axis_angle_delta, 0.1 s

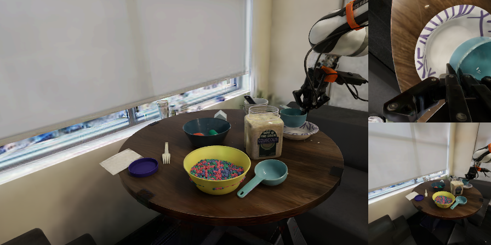R 539 -229 75, 17 15 -97, 67 71 23, 4. Camera 254 611 386, 70 -62 -36, -69 -72 -8

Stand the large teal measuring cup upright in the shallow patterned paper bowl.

position: -0.5 -0.4 -1.2; rotation: 0.74 -0.58 0.34 0.2; gripper: 0.0
